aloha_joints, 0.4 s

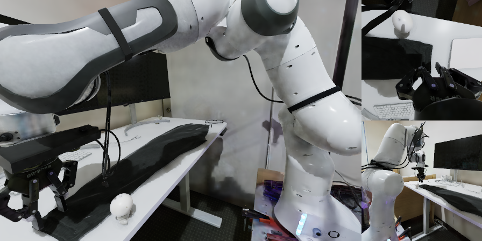R joints 21 27 25 -93 -12 116 41, 502 444 51, -2 0 -100, -15 99 0, 39. Camera 133 525 300, 48 -84 -24, -87 -48 -4
[0.361, 0.467, 0.430, -1.615, -0.209, 2.029, 0.719, 0.44]

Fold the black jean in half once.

[0.369, 0.490, 0.424, -1.637, -0.236, 2.089, 0.734, 0.44]
